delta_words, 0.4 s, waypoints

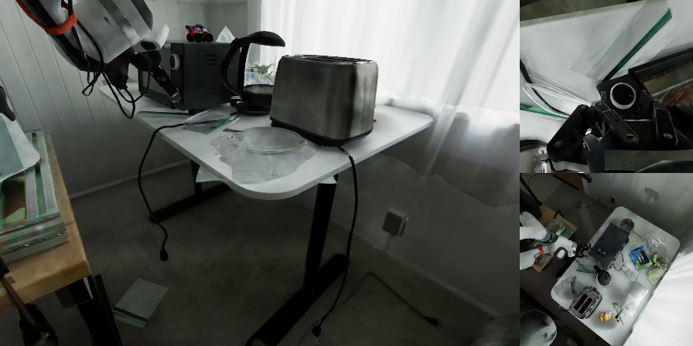R -258 162 780, 24 79 57, -58 -35 73, 58. Camera 236, 1 49 87, 100 -2 0

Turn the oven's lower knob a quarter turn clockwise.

R left 11 up 23 near 23 tipnear 1 ccw 1 tipright 1 open 1
